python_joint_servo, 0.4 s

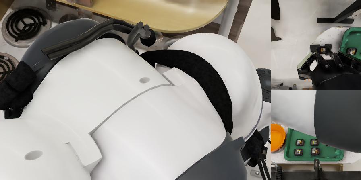R joints -28 59 1 -102 -4 161 -30, 535 -276 19, -1 0 -100, -9 100 0, 43. Camera 153 -209 954, 44 18 -88, 38 -93 0
arm.servo_j([-0.496, 1.029, 0.012, -1.774, -0.061, 2.801, -0.530])
arm.gripper.move(0.043)

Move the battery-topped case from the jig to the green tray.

arm.servo_j([-0.493, 0.947, 0.012, -1.863, -0.061, 2.808, -0.525])
arm.gripper.move(0.036)
